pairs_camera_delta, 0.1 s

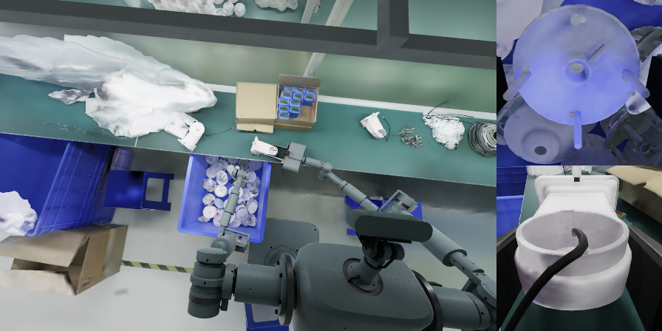R 129 -83 1142, -92 -29 28, 34 -92 16, 56. L -74 93 1418, 0 18 98, -62 -77 14, 88. Camera 1560, 0 -17 -99

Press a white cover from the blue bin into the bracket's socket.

R: position x=+0 y=+0 z=+2 rotation rx=-0.1 ry=+0.2 rz=+0.0 grip=-40 | L: position x=+0 y=+0 z=+1 rotation rx=+0.0 ry=+0.0 rz=+0.2 grip=-1
